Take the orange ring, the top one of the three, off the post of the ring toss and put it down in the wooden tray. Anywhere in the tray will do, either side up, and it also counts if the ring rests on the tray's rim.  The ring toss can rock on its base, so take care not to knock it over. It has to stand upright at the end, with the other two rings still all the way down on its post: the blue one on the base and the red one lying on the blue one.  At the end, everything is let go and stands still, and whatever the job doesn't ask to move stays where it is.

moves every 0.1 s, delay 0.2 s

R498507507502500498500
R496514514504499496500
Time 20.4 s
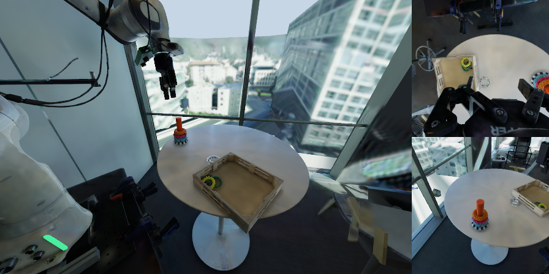C528 R461534397511597476446526580088e392445312

R493524524507499494500
R491532529509499492500
R491534528509500491500
R491535528509500490500
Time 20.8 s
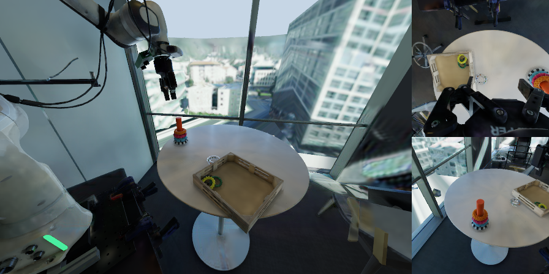C528 R459539404515597483446522581088e392445313

R492534528510500490500
R492534530510500490500
R492535530510500490500
R491536531510499490500
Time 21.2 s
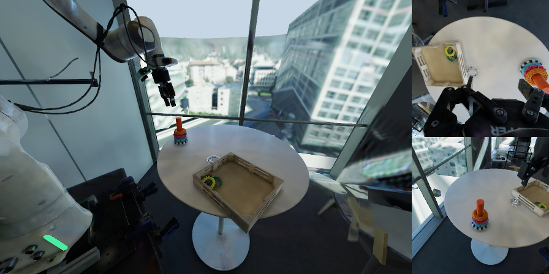C528 R456549414523597493447519583088e393446315

R491536532511499490500
R490536533511499490500
R490536533511500491500
R490536533511500491500
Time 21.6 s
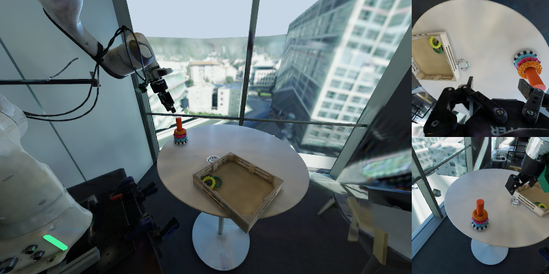C528 R454559424534594504447516583088e397447320

R490536534511500492500
R489536535512499492500
R489536536512499492500
R490535539512499493500
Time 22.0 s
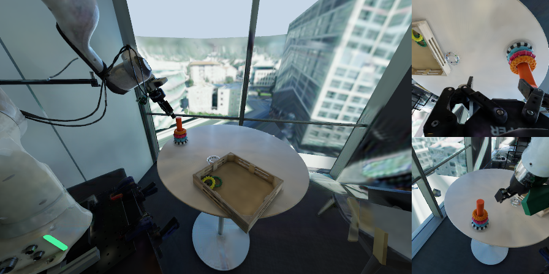C528 R451569433543589514448512584088e403449327

R492535541512500493500
R493534542512500493500
R494533540511500493500
R496530536510500493500
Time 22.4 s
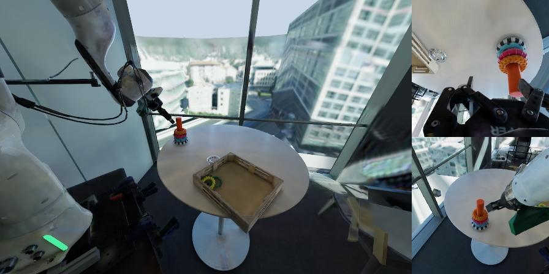C528 R447579443551583525447507584088e409454335

R498525531508501493500
R500520526507501494500
R501515522506501495500
R503509515504501496500
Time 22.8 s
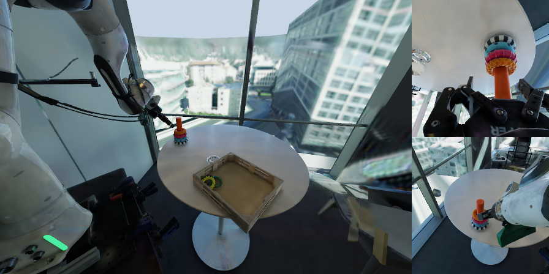C528 R445588451555577533446502584088e413460344

R503506512503501496500
R503505510503501496500
R503505510503500496500
R502506510503500496500
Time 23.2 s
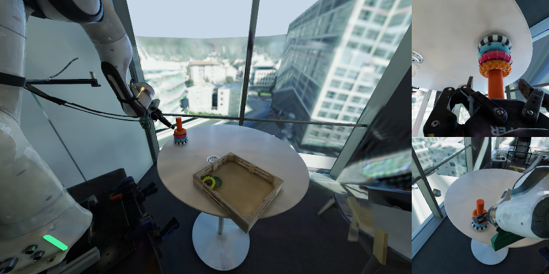C528 R444591455556575535446501584088e415463349

R502507509503500496500
R502507509503501497500
R503505508502501497500
R503503506502501497500
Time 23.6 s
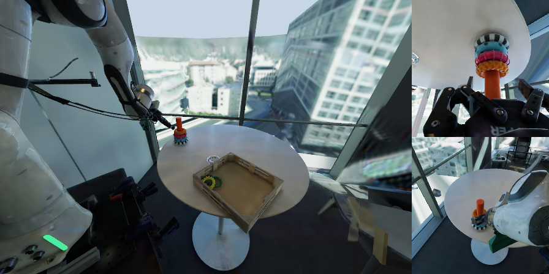C528 R443593457558573537446500584088e415464351

R504501504
R504500502
R504499501
R504499501
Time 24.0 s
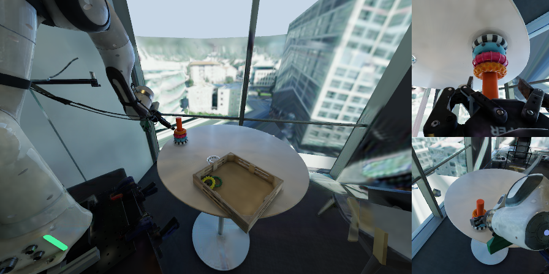C528 R443594458558572538446500584088e415466352

R503499501
hold
hold
hold
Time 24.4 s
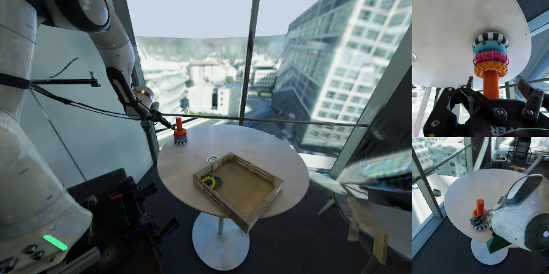C528 R444593459560571538447500585088e415466352

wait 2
R507507504
R514514508
R519520511
R520524512499500502500
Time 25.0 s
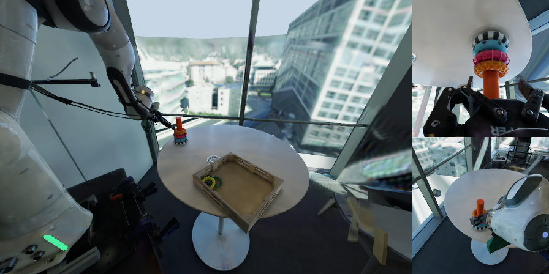C528 R446594459560570538447500585088e416467353

R517523512
R513519512
R509515511
R507512509
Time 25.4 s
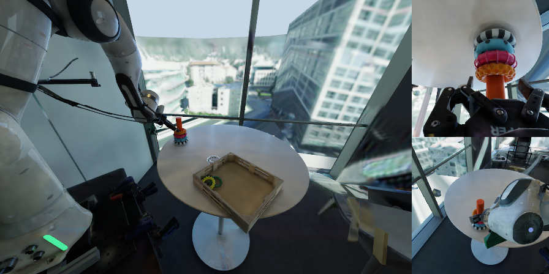C528 R452600462561570537448501585088e419471357

R506510507
R505509506
R504508505
R504508504500498502500
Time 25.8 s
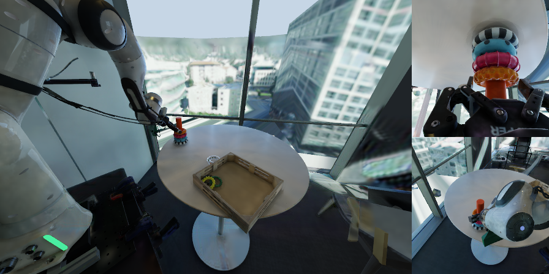C528 R454603464561570537448501585088e420475359

R504508504500498502500
R503507503500498503500
R501505502500499503500
R500504502500499503500
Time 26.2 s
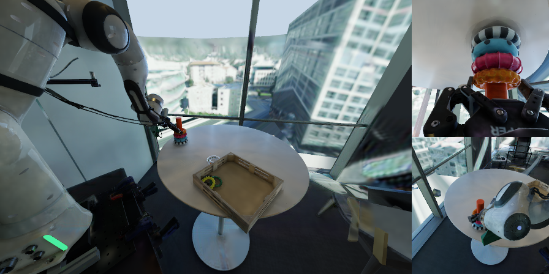C528 R456605465562569537447501585088e421476360

R499502501500499503500
R499502501500499503500
R498502500500498503500
R499501500
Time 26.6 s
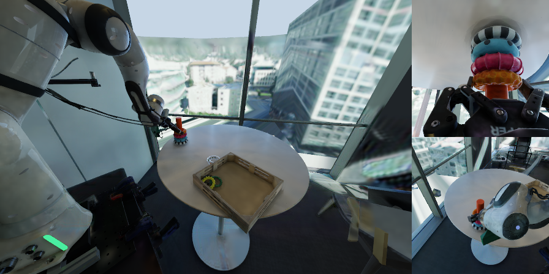C528 R456605465561570537447501585088e422477360

hold
hold
R499500500499499500460
R498500500499500500460
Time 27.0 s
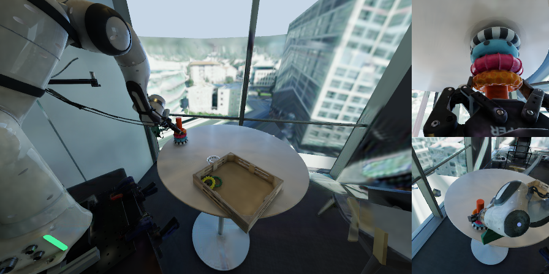C528 R456606465559571538447499585088e422477360

R498500500499500500460
R498500500499500500460
R499500499499500500460
hold
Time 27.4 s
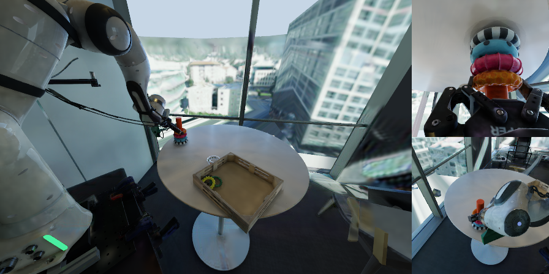C528 R456606465559571538446499584085e423477360

hold
hold
hold
hold
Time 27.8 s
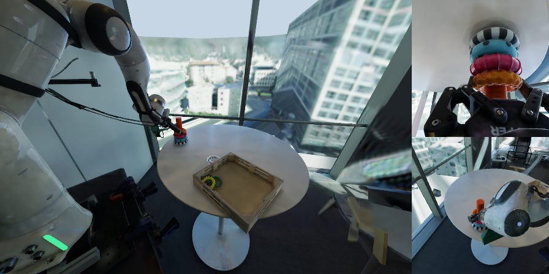C528 R455606465559571538446500584085e423477360

hold
hold
hold
R500492499
R500484499
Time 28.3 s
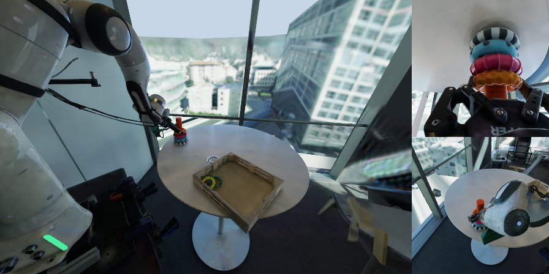C528 R455606465559572538446500584085e423477360

R500473499
R501463500
R501456499
R500454496
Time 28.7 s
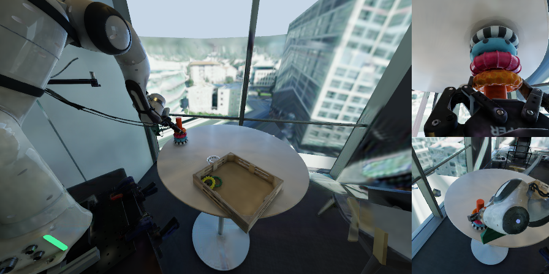C528 R455602466558572537447500585085e422475359

R498454494
R497455492
R497456492
R497456492
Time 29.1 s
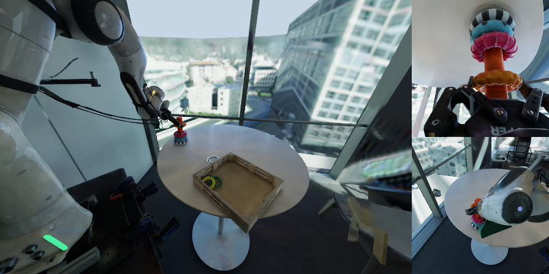C528 R456591467559572537447500585085e420470355

R497457492
R497457492
R497460492
R497462492
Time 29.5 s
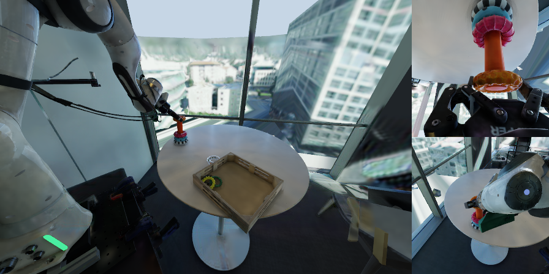C528 R456580467559572537447501585085e418465350

R497473492
R497483492
R497491492
R497495493
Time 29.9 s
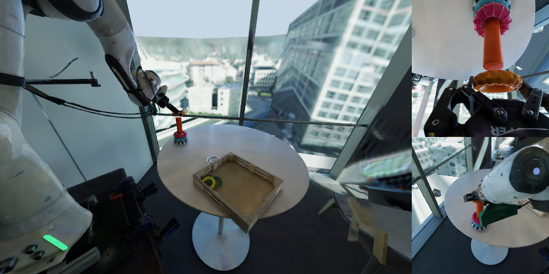C528 R456572467560571537447501585085e416462346

R497495495
R498494496
R498493496
R499494496
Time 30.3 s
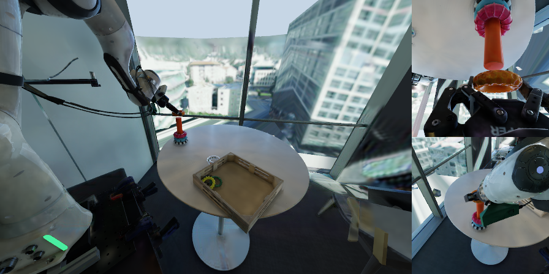C528 R456572466559572537446501584085e415461345

R499496497
R500499499
R500500500
hold
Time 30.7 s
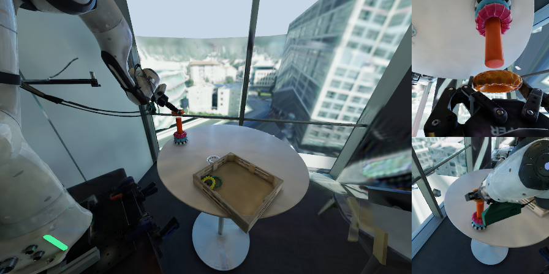C528 R455570465559571538446500584085e414460344

R501502501
R501501501
R501501501
R501501502
R500501502
R500501502
R500501502
R500501502
R500501502
R500501502
R500501502
R500501502
R500501502
R507501493
R514501485
R523500473
R529498463500501500490
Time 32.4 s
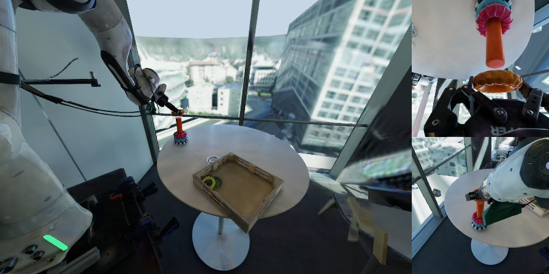C528 R456571464559572537447500585085e415459343

R532495456
R522492464
R521491463500502498490
R520490461500504499490
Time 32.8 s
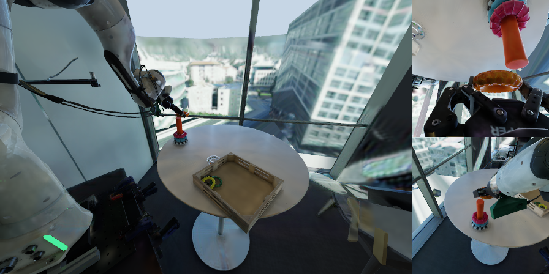C528 R466572456558573536448499586085e416458341

R523491457500506500490
R519492463500505500490
R521492461499505500490
R522493459499506501490
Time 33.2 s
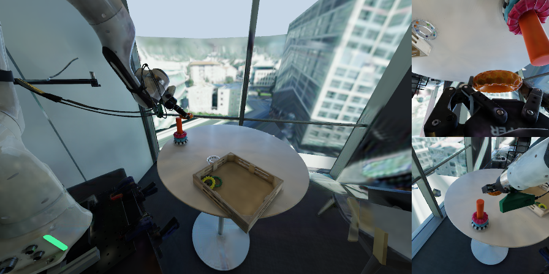C528 R473571447559574533453498588085e416456336

R524493455499507501490
R519493462499505501490
R519493461499505501490
R520494460498505501490
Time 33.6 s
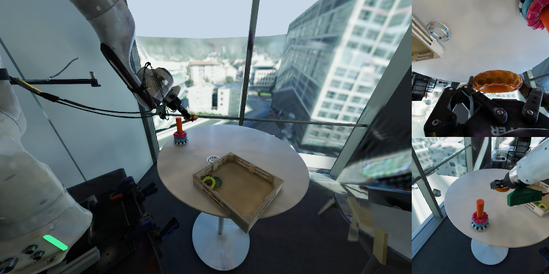C528 R481571438560575529459497591085e416454333

R524494456498506502490
R519495462498504501490
R520495461497504501490
R520496460497504501490
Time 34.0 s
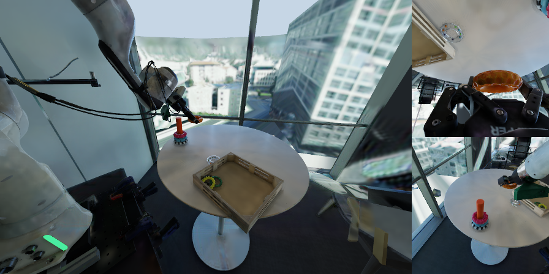C528 R489571429560576525466496594085e416453329

R523496457497505502490
R517496464498503501490
R518497463498503501490
R519498461497504501490
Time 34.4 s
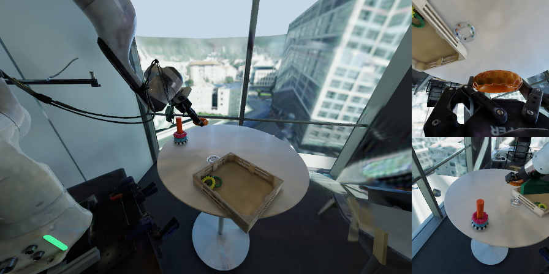C528 R497571419560578521472496596085e416452326

R523499457497505502490
R518499465497504502490
R518500464498504502490
R519501463498504502490
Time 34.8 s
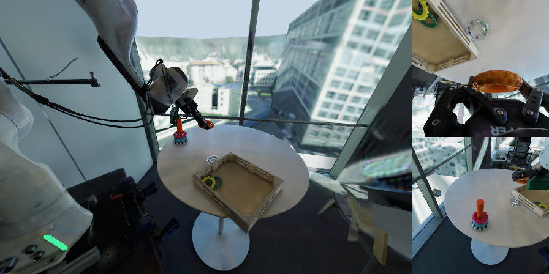C528 R505571409559579517478496598085e417452324

R522502459497504502490
R517502466497503502490
R518504465497503502490
R518506465498504502490
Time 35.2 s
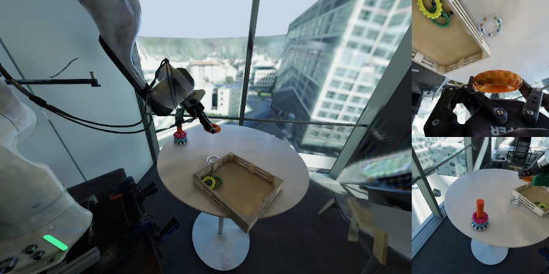C528 R512572400558580513484496599085e419452322

R522509462498505503490
R517509469498503503490
R519513469498503503490
R520515469497504503490
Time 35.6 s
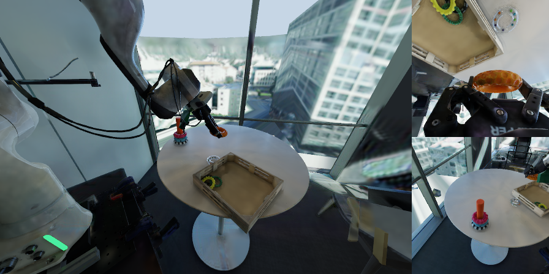C528 R519573390557581508491496600085e421452320

R524517466497504503490
R521514474498503503490
R523516475498503503490
R525519474498504503490
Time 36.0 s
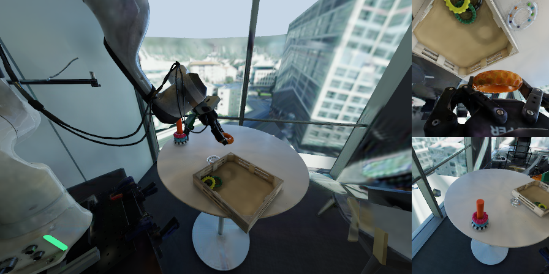C528 R525577380556583504498497600085e424453320

R527523471498504503490
R522520477498503502490
R522524478498503503490
R522528479498503503490
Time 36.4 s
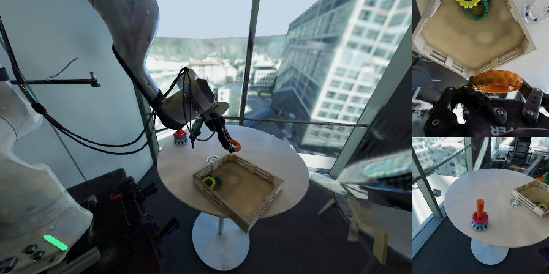C528 R532582372554584500504497600085e429456319

R524532477498504503490
R520527481499503502490
R519532484499503502490
R517536485499503502490
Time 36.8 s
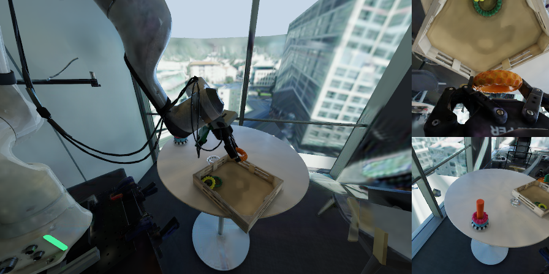C528 R538589364551586496510499600085e436459320

R518542485499503502490
R515535489
R513539492
R511541495
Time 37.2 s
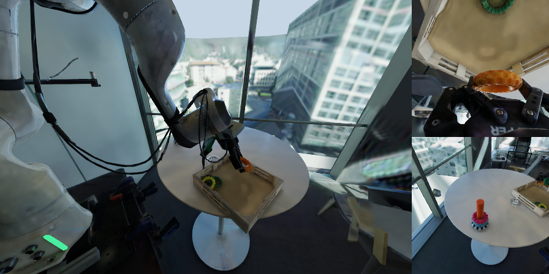C528 R542599359549587493514500599085e442465322

R509542496
R507537498
R506533501
R505527503
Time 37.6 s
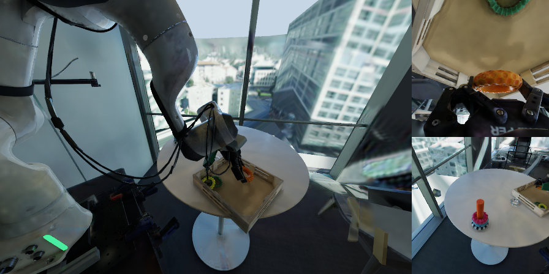C528 R544610357548587493515499599085e449471324

R505522503
R504519503
R503516502
R502512501
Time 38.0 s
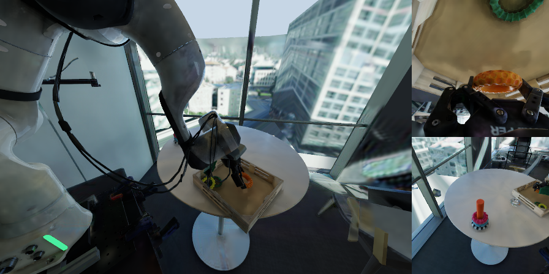C528 R544617357548587493515499599085e452476326

R502510501
R502510501
R501511501
R501512501
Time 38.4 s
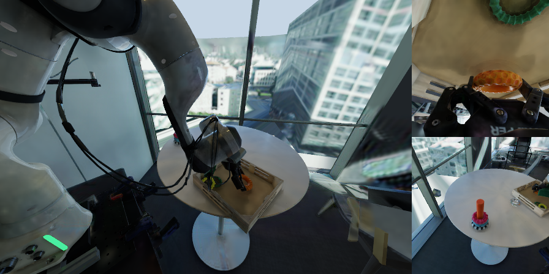C528 R545620357548587493515499599085e454479327

R501510501
R501507501
R501504501
R501502501
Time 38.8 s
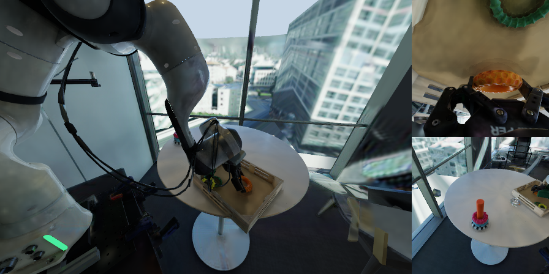C528 R545622357548587493515499599085e455480328

hold
R500501500500499499514
hold
hold
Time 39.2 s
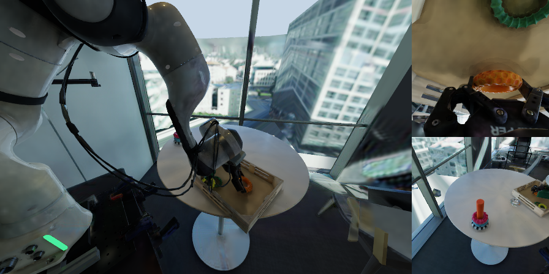C528 R545623358549587494513500599085e455481328

hold
hold
hold
hold
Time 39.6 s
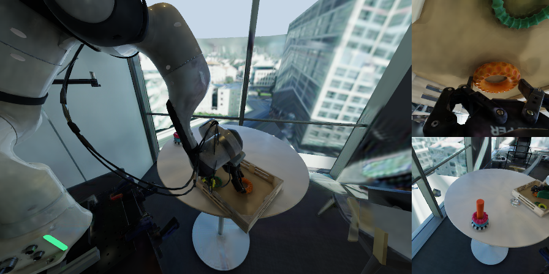C528 R545623358550587494513499599088e455481328

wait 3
R497492501
R494484501
R489467501
R484451501
R478439499
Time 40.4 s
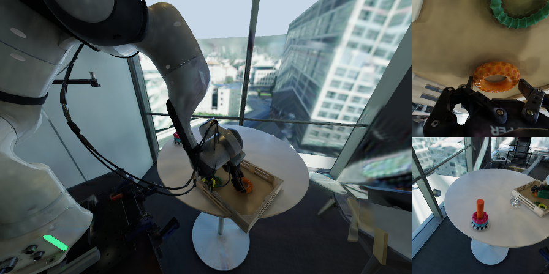C528 R545621359550586495513499599088e454479328

R473434498
R471442495
R472452492497501502500
R476470489496501502500
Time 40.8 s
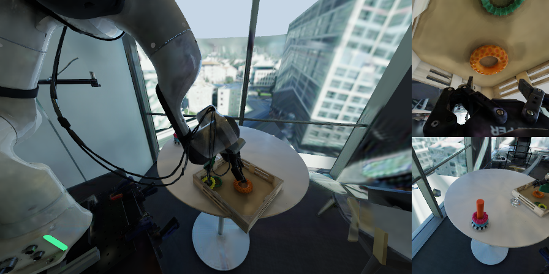C528 R543605361551586497513496599088e447471325

R481483488496501503500
R485493489496501503500
R488497490496501503500
R490497491497501502500
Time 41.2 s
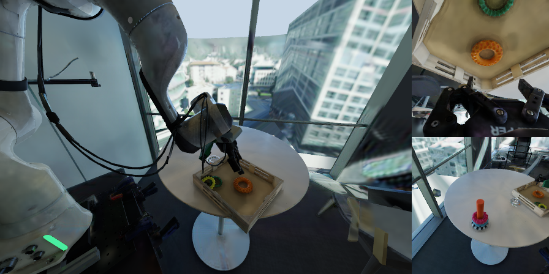C528 R540599361551586496513497599088e441464323

R492496492497501502500
R493495493
R495495495
R497496497
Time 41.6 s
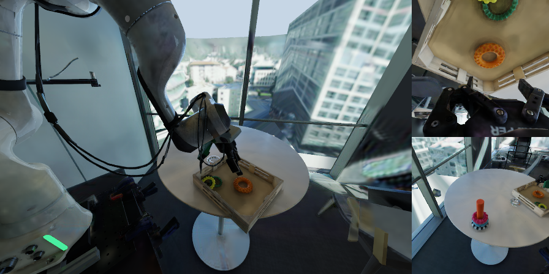C528 R538599359549587494514499599088e441463322

R499498499
hold
R501501501
R501502501
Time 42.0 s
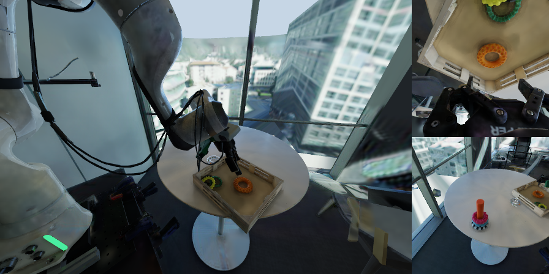C528 R537597358549587493514500599088e439462321

R502502501
R502502501
R502502501
R502502501
R502502501
R502502501
R502502501
R502502501
R502502501
R502501501
R502501501
R502500501
hold
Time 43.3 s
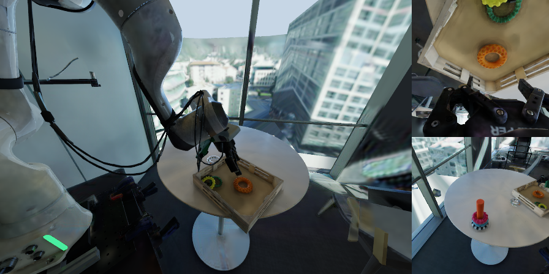C528 R537598358549587493514500599088e440462321

hold
hold
hold
hold
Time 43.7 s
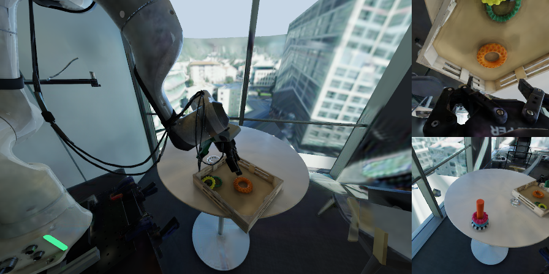C528 R538598359549587493514500599088e440463321

hold
hold
hold
hold
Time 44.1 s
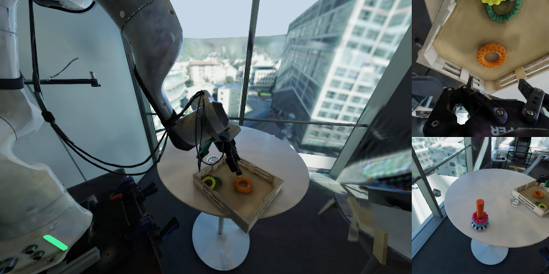C528 R538598359549587493514500599088e440463321

hold
hold
hold
hold
